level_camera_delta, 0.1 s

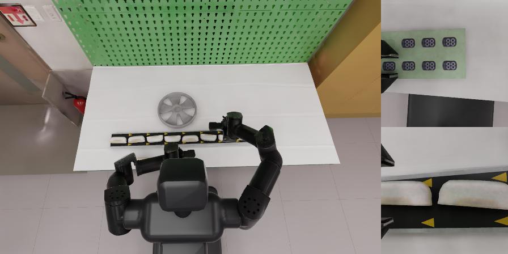R 254 1324 520, 7 100 -1, 3 1 100, 64. L -92 1411 365, 0 100 0, 8 0 -100, 19. Camera 1427, 1 92 40, 100 -1 0

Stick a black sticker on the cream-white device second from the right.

R500500500500500500501 L500500500500500500498
